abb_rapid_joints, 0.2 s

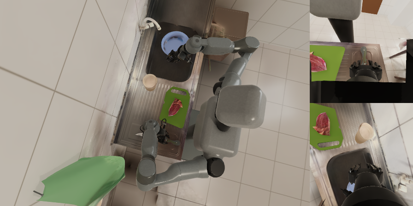R joints 55 -23 -79 127 -3 -31 -74, 361 -431 292, 42 2 -91, 88 -26 40, 31. L joints 134 69 -70 -110 -17 -25 60, 221 138 154, -50 16 -85, 5 99 16, 43. Camera 315 160 1578, 5 -19 -98, -97 -25 0
T_ROB_R: MoveAbsJ [54.9,-23.1,-79.1,126.6,-3.0,-31.1,-74.3], vmax, fine, tool0;
T_ROB_R: g_MoveTo 31.5;
T_ROB_L: MoveAbsJ [133.9,69.3,-69.9,-109.5,-17.4,-25.4,59.8], vmax, fine, tool0;
T_ROB_L: g_MoveTo 43.0;

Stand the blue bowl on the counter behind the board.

T_ROB_R: g_MoveTo 32.2;
T_ROB_L: MoveAbsJ [128.6,64.4,-69.9,-112.4,-19.4,-26.8,60.9], vmax, fine, tool0;
T_ROB_L: g_MoveTo 42.7;
